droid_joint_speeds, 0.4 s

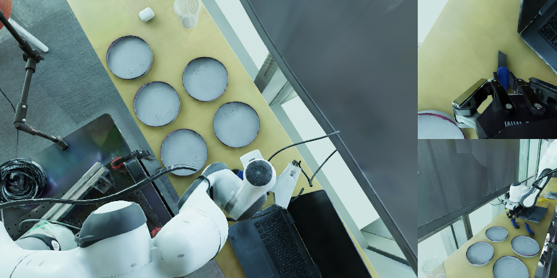R joints -23 61 10 -91 -42 157 -110, 668 -155 18, 13 -16 -98, -77 -64 0, 28. Camera 500 -61 1185, 7 12 -99, 87 -49 0

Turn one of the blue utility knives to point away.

[-0.03, -0.12, 0.05, -0.09, 0.06, -0.06, 0.07, 1.00]
